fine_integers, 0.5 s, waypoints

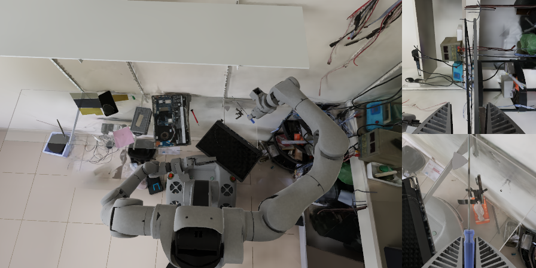R 543 -256 108, 8 18 -98, 60 -79 -10, 13. L 312 -59 13, 22 -98 1, 0 -1 -100, 44. Camera 35 -5 1269, 32 2 -95, 5 -100 0
54271,-25635,10773,-28379,-9391,-1964,1297,31177,-5948,1281,-2363,21019,-21151,4369

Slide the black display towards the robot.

54259,-25665,10774,-28451,-9441,-2007,0,32591,-3807,1084,-2203,21076,-21107,4327
